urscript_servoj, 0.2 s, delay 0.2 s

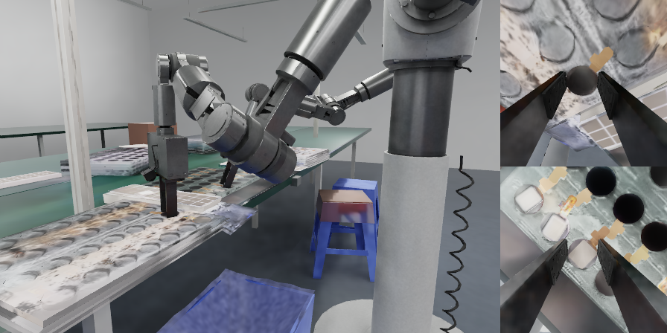R joints 151 -108 -128 -47 27 82 -3, 546 83 22, 27 29 -92, 70 -71 -1, 39. L joints -119 -70 126 -101 -34 111 -96, 504 416 34, 1 0 -100, 82 -57 1, 39. Camera 30 966 266, 43 -88 -18, -90 -43 -1
servoj([2.6313, -1.8913, -2.2261, -0.8176, 0.4724, 1.4267, -0.0601]) # right
rq_move(150) # right
servoj([-2.0695, -1.2255, 2.2035, -1.7579, -0.5873, 1.9341, -1.6799]) # left
rq_move(150) # left

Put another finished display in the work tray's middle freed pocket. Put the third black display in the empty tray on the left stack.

rq_move(110) # right
rq_move(110) # left
